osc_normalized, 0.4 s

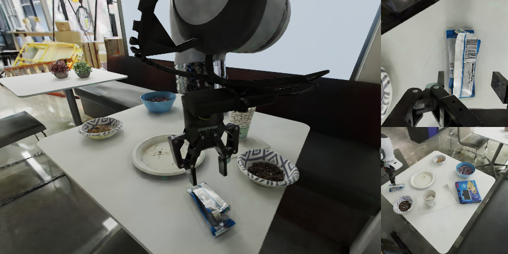R 420 218 87, -21 10 -97, 49 87 -2, 64. Camera 268 471 345, 55 -70 -45, -79 -62 0

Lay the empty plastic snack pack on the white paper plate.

[0.001, 0.004, 0.003, 0.000, -0.008, -0.003, -0.46]
